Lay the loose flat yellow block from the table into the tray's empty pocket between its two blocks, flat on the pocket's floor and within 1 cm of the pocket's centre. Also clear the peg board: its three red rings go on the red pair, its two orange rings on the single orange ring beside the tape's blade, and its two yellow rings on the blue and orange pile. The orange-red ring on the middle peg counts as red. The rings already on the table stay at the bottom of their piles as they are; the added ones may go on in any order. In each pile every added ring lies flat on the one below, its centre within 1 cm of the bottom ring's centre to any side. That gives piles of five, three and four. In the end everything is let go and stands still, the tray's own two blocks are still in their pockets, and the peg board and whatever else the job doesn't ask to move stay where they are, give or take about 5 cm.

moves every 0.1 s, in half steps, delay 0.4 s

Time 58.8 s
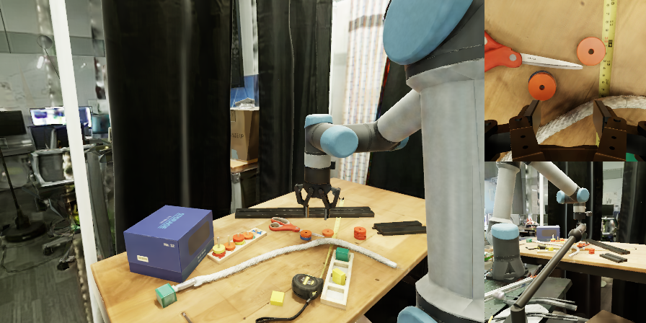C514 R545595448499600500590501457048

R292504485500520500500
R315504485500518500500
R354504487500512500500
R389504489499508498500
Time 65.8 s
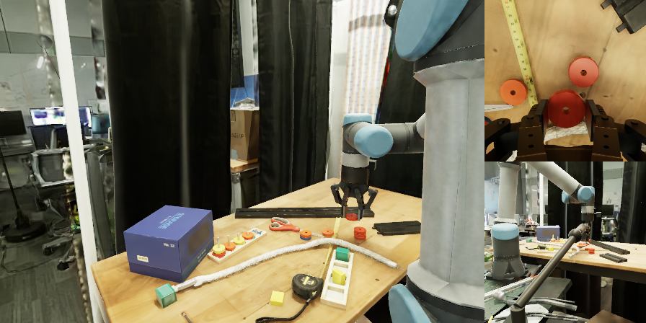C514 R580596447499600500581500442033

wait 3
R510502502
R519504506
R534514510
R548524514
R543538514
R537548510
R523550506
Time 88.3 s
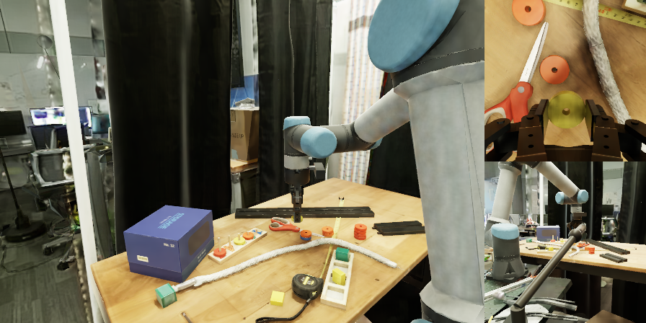C514 R538596450500600499482499402033

hold
hold
hold
hold
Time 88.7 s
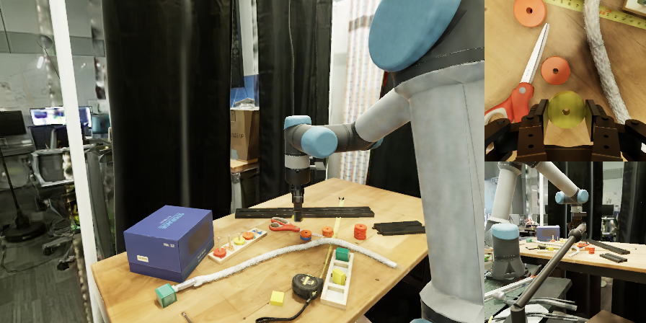C514 R538596450500600500482500402033

R508504503
R515506503
R530516510
R542526512
R543538514
R539548511
R529554508
R519554506
R511550503
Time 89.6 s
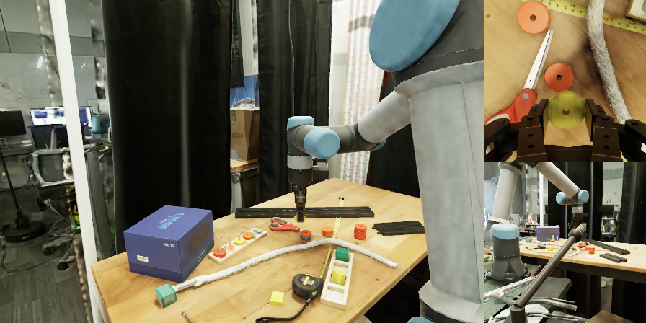C514 R542598451500600500482500402033

R507546501
R504536500
R502528499
R502520499
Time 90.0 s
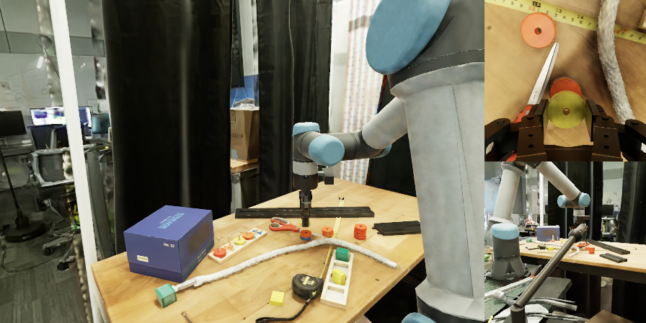C514 R545603452500600501482501402033

R502514499
R502512499500500500515
R502510499500500500515
R502508499500500500515
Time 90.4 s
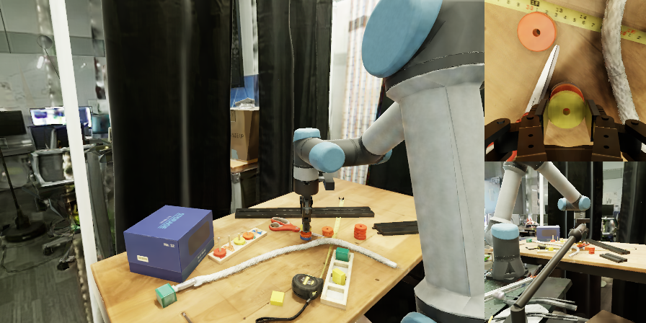C514 R545606452500600501482501402033

R500506500500500500515
R500502500500500500509
hold
hold
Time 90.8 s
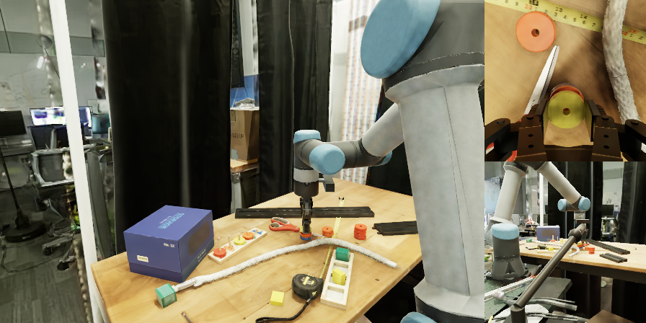C514 R545607452500600501482501402039

hold
R500488500
R500476500
R486454498500498500500
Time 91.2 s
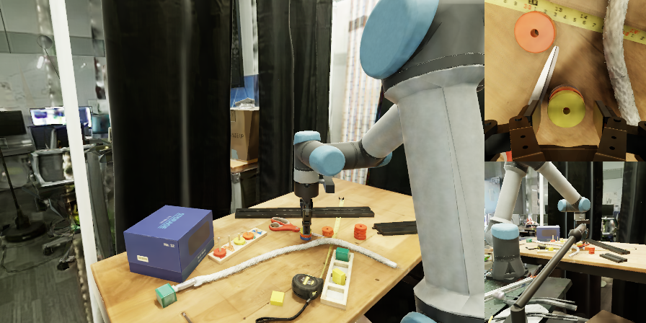C514 R546608452500600501482501402048

R471430497500496500500
R424424492500486500500
R380424485500476500500
R334440479500464500500
R302456473502456499500
R284472469502450499500
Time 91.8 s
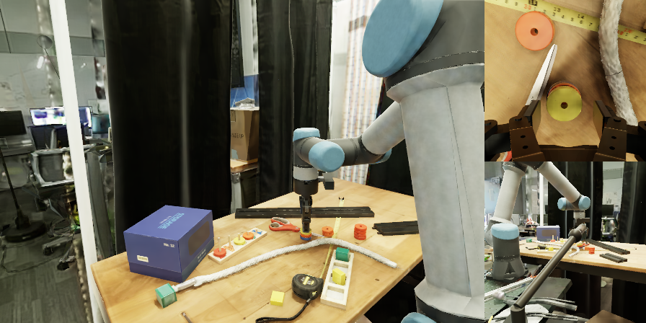C514 R542602451500600500484500401048

R277482468502446499500
R295490468500448500500
R315492471500450500500
R353494476500462500500
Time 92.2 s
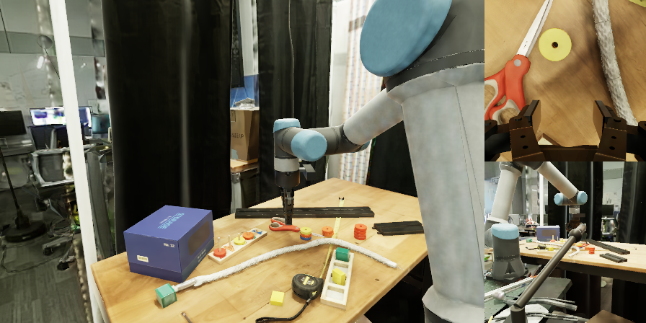C514 R521597449500600500501500400048

R387496481501472502500
R425496489501482502500
R453496492501490502500
R473496496500494500500
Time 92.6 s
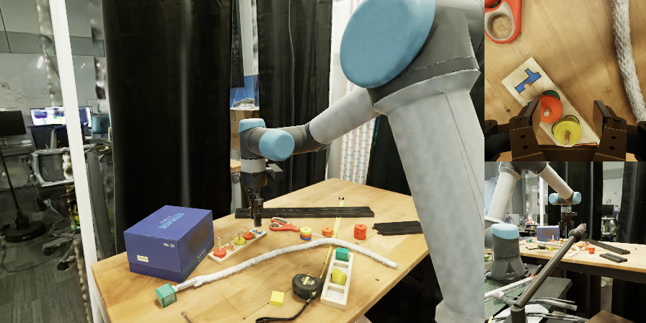C514 R500596446500600500519500402048

R485496497
R490498498
R493498499
R496498500
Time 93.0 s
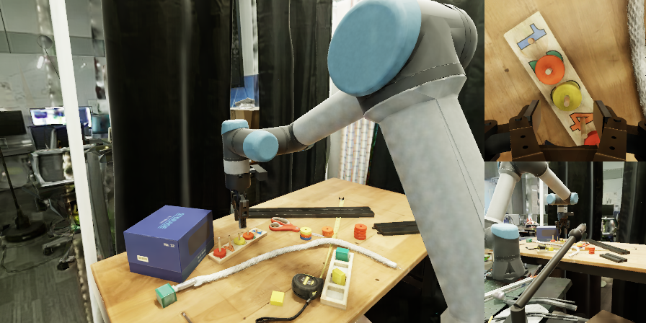C514 R492596445500600500526500403048

hold
hold
hold
hold
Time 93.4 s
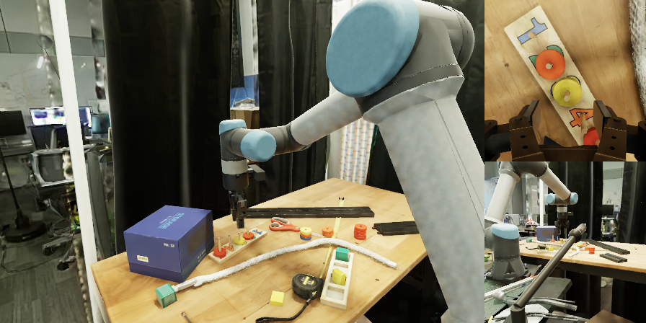C514 R491596444500600500527500404048

hold
R502510499
R502520499
R502540499
R504558498
R504566498
R504570498
R504562498
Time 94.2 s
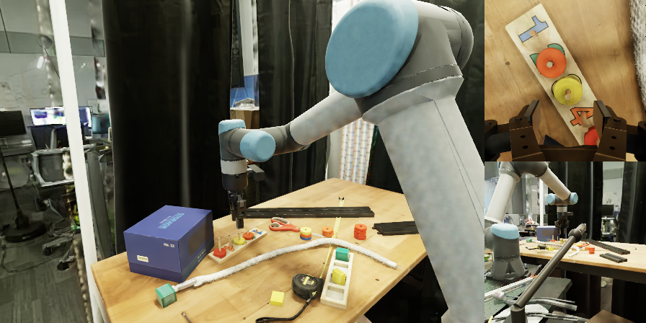C514 R491597444500600500527500404048

R504556498
R504542498
R504534498
R504522498
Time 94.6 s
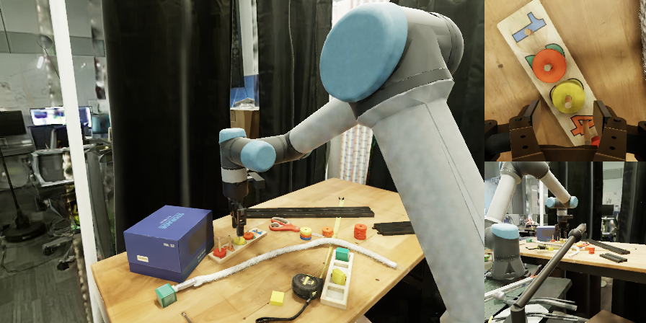C514 R491604444500600500527500404048

R504516498
R504510498
R504508498
R504506498
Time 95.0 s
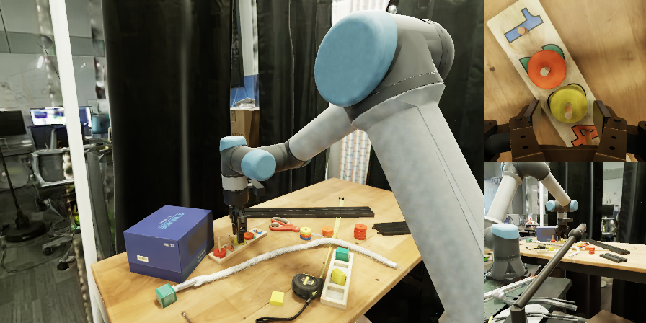C514 R491609444500600500527500404048

R504504498
R504504498
hold
hold
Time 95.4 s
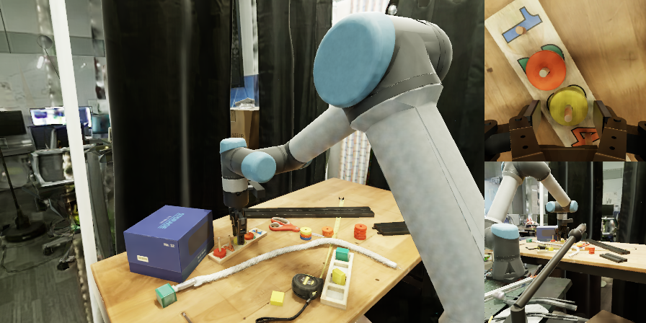C514 R491609444500600500527500404048

hold
hold
hold
hold
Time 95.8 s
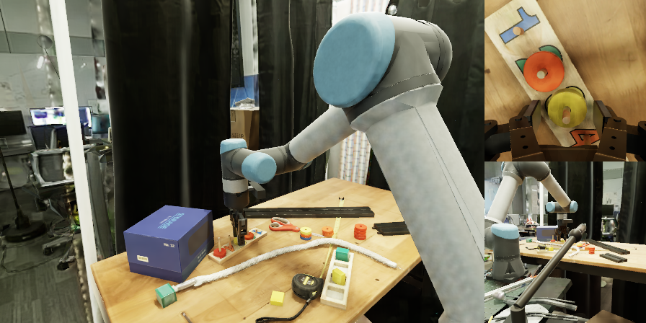C514 R491610444500600500527500404048

R498498501500500500467
R498498501500500500467
R498498501500500500467
hold
R498490501501500502482
R498486501501500502482
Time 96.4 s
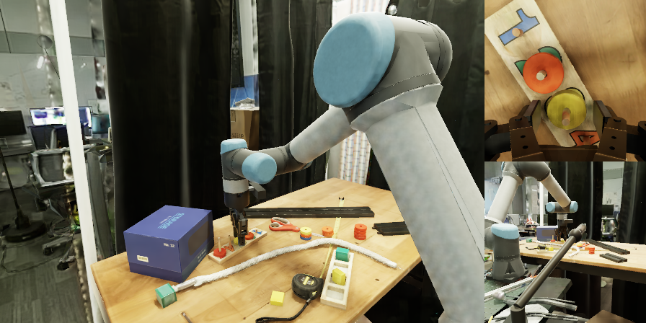C514 R492610444500600500527500404048

R498466501500500500482
R498446501
R499422503
R499404503
R532402506
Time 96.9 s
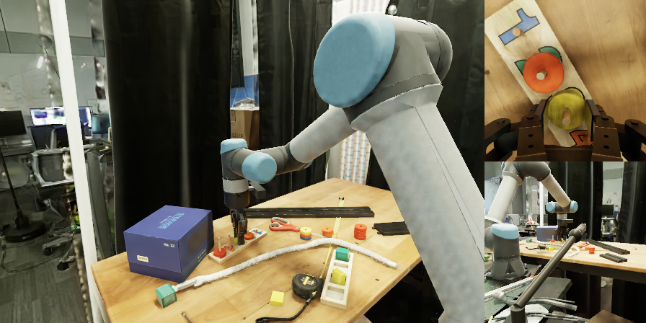C514 R491610444500600500527500404033

R564404510
R619430518
R663456525
R694482529
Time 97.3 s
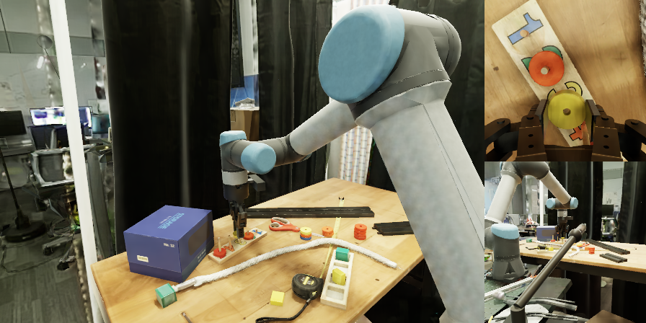C514 R492601444500600499527499404033

R710502530
R698510527
R680514523
R639510517
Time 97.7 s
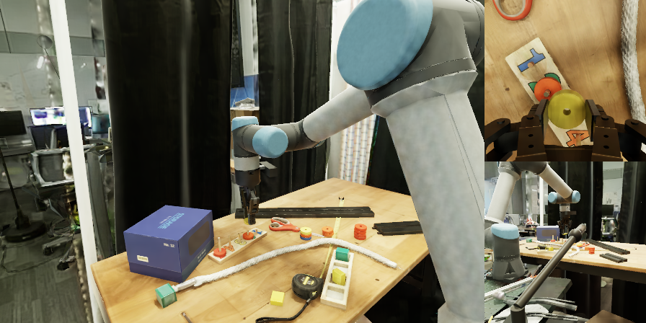C514 R509594447500600499527499404033

R603508513
R567504508
R543502505
R524498503
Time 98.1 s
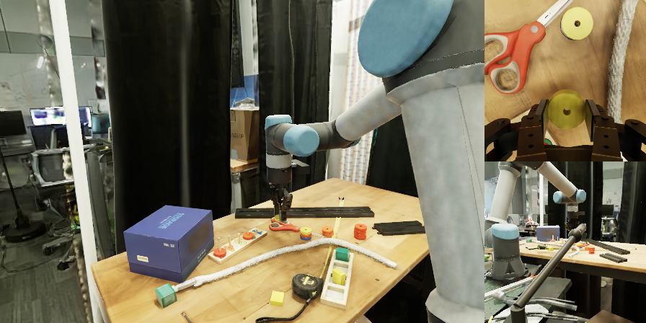C514 R531595450500600499527499404033

R513498500
R506496499
R504496498
R504496498
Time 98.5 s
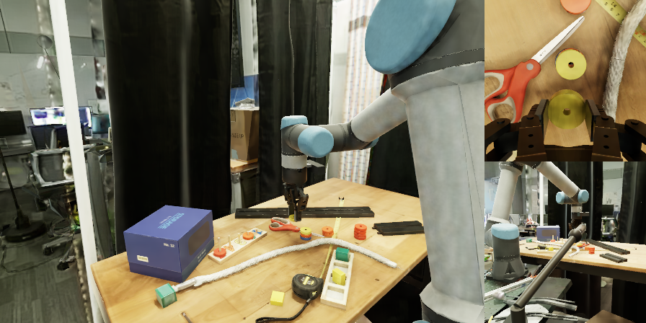C514 R537596451500600499527499404033

hold
hold
hold
hold
hold
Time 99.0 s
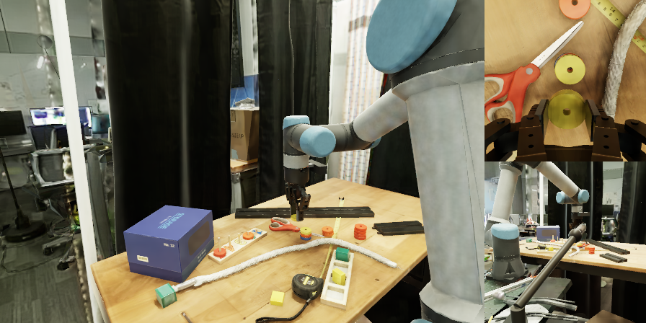C514 R538596451500600500527500404033

hold
R508504503
R518506504
R535516507
R549524509
R545536509
R537544506
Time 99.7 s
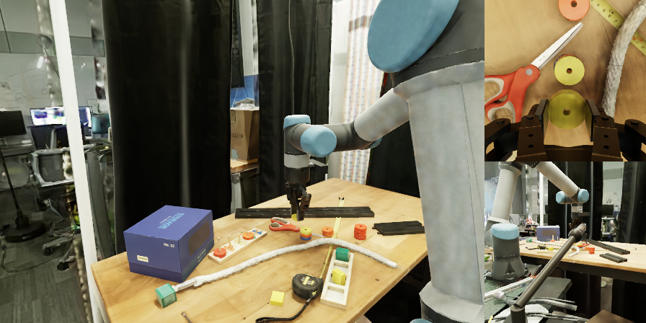C514 R539596451500600500527500404033

R524546503
R514548502
R507540501
R504532500
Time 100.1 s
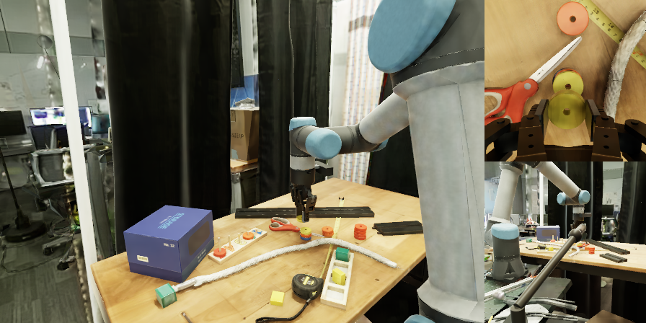C514 R544598452500600500527500404033

R502524499
R502516499
R499512498498500501515
R499510498498500501515
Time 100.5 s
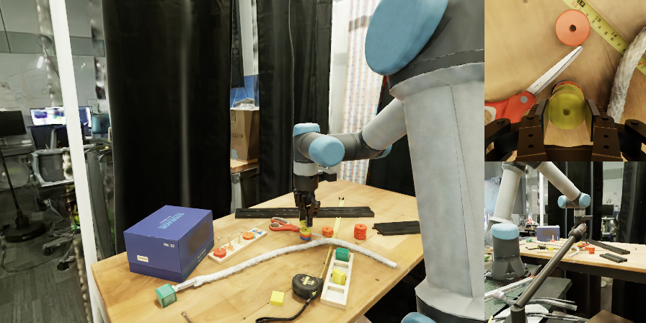C514 R545603453500600501527501404033

R499508498498500501515
R499508498500500500515
R500506500500500500509
hold
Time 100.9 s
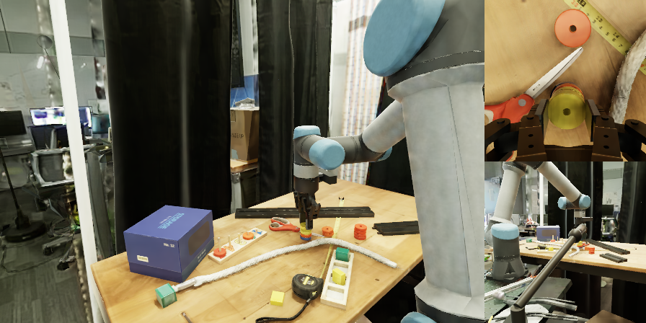C514 R546604453500600500527500404033

hold
hold
hold
hold
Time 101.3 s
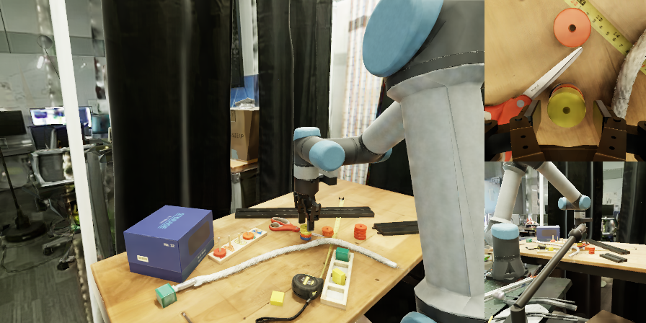C514 R546605453500600500527500404048

R500488500
R500478500
R484460499
R470442499
R428440501500504500500
R394440500500508500500
R354454500500512500500
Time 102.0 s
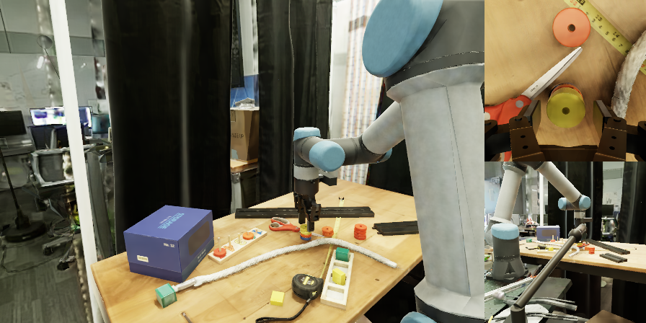C514 R546605452500600500527500404048

R324466498503514501500
R310478498503516501500
R305486496502518499500
R323492496500518500500
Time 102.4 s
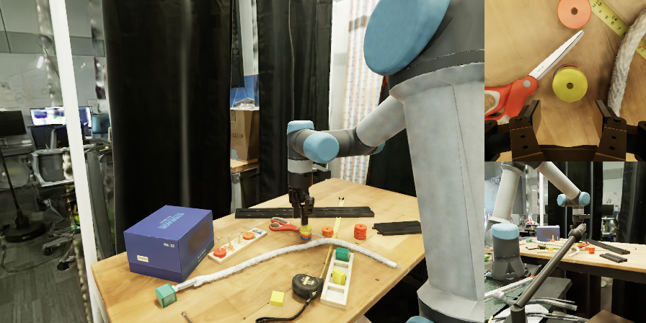C514 R537598452500600499525500403048

R343494495500516500500
R377496497500512500500
R406496496500508500500
R438496498
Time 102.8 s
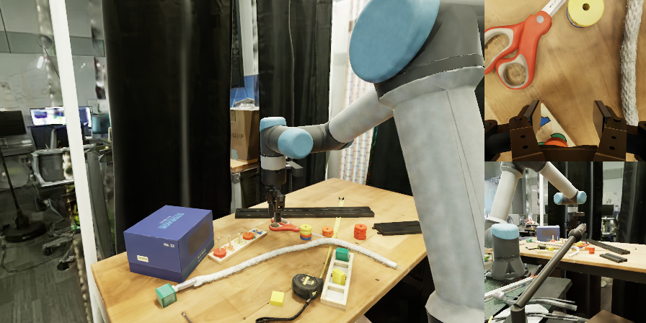C514 R515596452500600500518500402048

R462496499
R478496500
R488498499
R493498499
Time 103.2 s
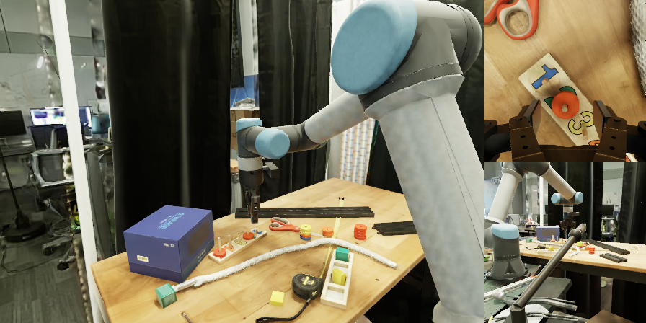C514 R501596452500600500513500401048

R496498500
R496496500
R496498500
R498498501
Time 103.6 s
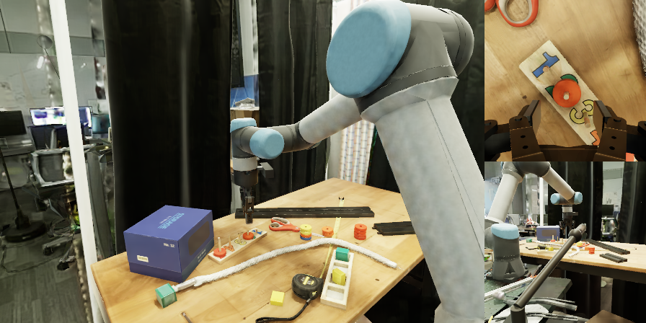C514 R499596452500600500512500401048

hold
hold
hold
R502512499
R502522499
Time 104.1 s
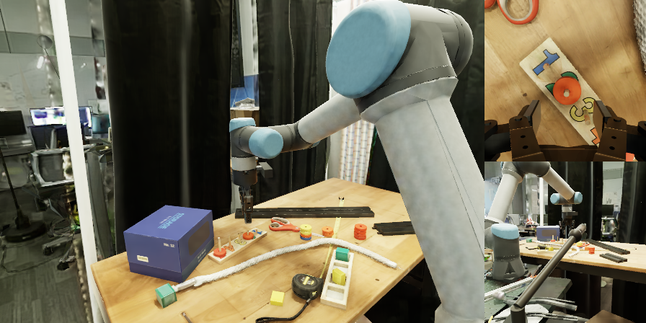C514 R498596452500600500513500401048

R502542499
R502558499
R502566499
R504568498
R504562498
R504554498
R504544498
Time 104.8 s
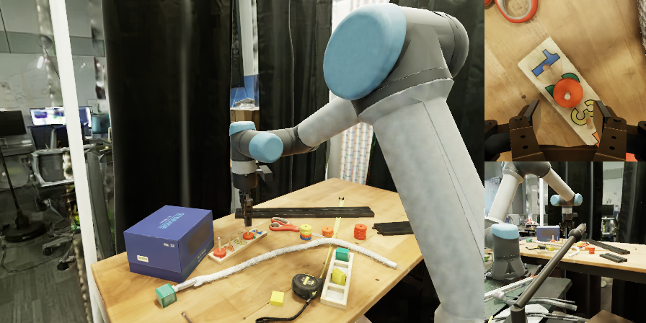C514 R498601452500600500513500401048

R504534498
R504524498
R504516498
R504510498
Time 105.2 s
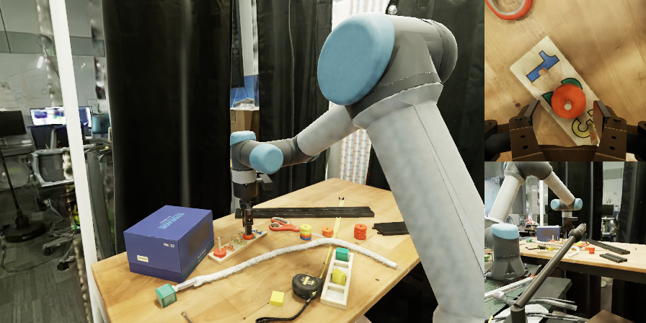C514 R498607452500600500513500401048

R504506498
R504504498
hold
hold
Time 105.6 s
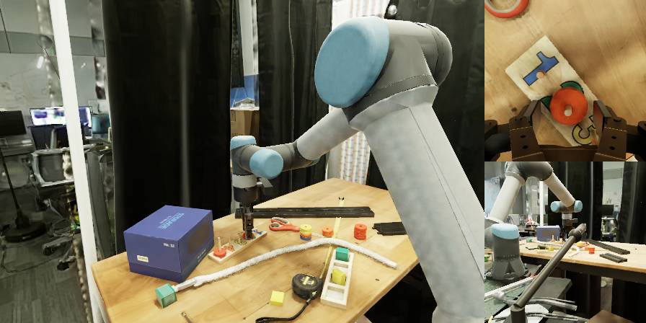C514 R498609452500600500513500401048

hold
hold
hold
hold
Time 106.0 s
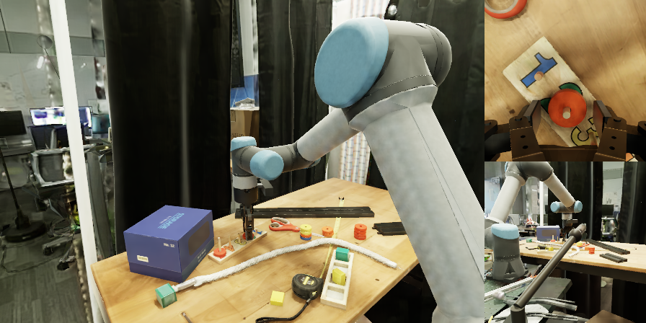C514 R498610452500600500513500401048

R498498501500500500467
R498498501500500500467
R498498501500500500467
hold
R498492501500500500482
R498488501500500500482
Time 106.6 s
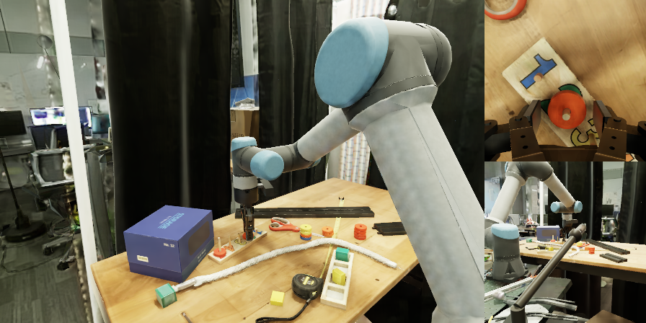C514 R499610452500600500513500401048

R498474501500500500482
R498458501
R498438501
R498422501
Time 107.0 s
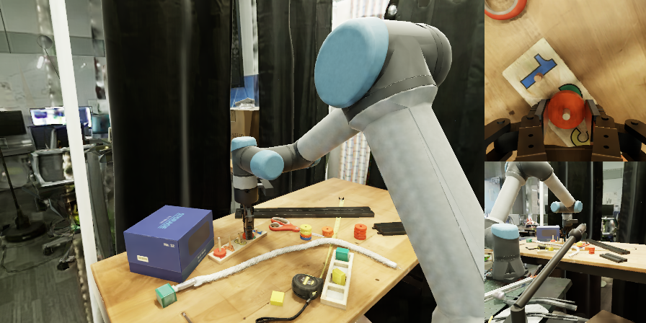C514 R499610452500600500513500401033

R529414503
R559410506
R612428508
R657448512
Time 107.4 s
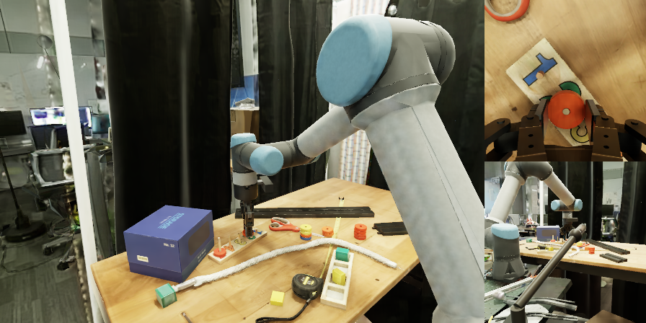C514 R499605452500600499513499401033

R691472513
R710488512
R717498512
R717504511
